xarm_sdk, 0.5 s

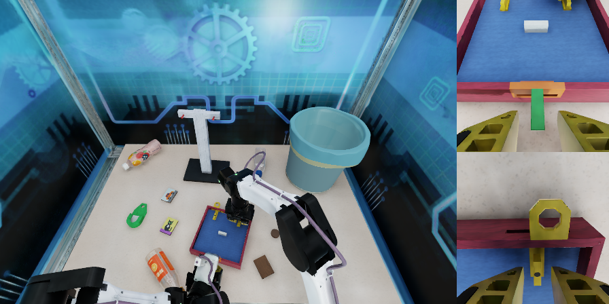R 335 -84 46, -1 -1 -100, -26 -97 1, 20. L 177 8 38, 80 -19 -57, -24 -97 0, 31. Camera -42 -63 807, 69 3 -72, 2 -100 -1
right.set_servo_cartesian([334.8, -84.2, 46.3, 179.6, 0.5, -15.0])
right.set_gripper_position(185)
left.set_servo_cartesian([176.9, 8.2, 38.0, -179.5, -55.6, -14.2])
left.set_gripper_position(282)

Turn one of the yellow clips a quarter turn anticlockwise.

right.set_servo_cartesian([336.2, -84.0, 43.6, 179.6, 0.5, -15.1])
right.set_gripper_position(184)
left.set_servo_cartesian([179.5, 6.9, 37.6, -178.3, -55.4, -15.9])
left.set_gripper_position(285)
